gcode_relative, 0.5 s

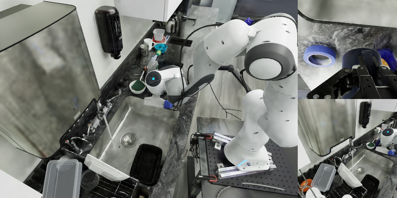R 456 -285 119, -7 -58 -81, 99 -10 -1, 15. Camera 422 471 867, 9 -68 -73, -99 -14 0

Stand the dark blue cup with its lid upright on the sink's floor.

G91 G1 X31.4 Y45.2 Z-20.1 A0.2 B-0.1 C3.4 S0.0
